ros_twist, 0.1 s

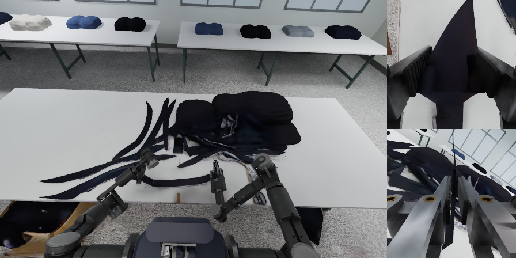R 549 -186 213, 99 1 -11, 7 -85 52, 8. L 484 329 87, -3 31 -95, 100 8 0, 48. Camera -53 -17 1211, 67 -1 -74, 1 -100 3

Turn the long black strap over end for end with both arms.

right_twist: {linear: {x: -0.009, y: -0.054, z: -0.058}, angular: {x: 0.28, y: 0.05, z: -0.06}}
right_gripper: {position: 0.002}
left_twist: {linear: {x: -0.010, y: 0.003, z: -0.010}, angular: {x: 0.07, y: 0.01, z: -0.04}}
left_gripper: {position: 0.043}
